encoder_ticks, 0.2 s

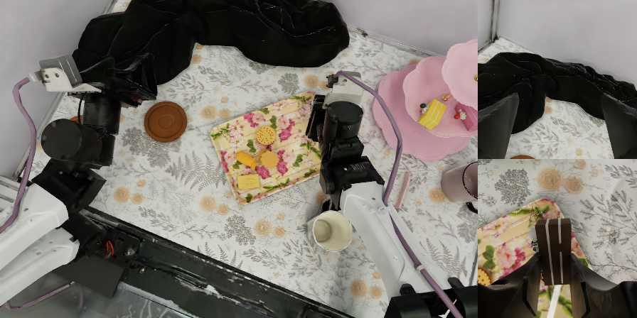R joints 28 109 67 7 11 7, 455 -86 90, 80 22 -56, 27 -96 1, 27. L joints -14 56 24 38 -27 -21, 351 299 258, 96 26 10, 20 -90 39, 86. Camera 153 2 765, 19 8 -98, 36 -93 0
2365,3287,2810,2125,2169,2126,27,1893,2689,2322,2478,1736,1808,86

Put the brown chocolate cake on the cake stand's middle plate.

2368,3270,2867,2052,2312,2218,0,1893,2689,2322,2478,1736,1808,86
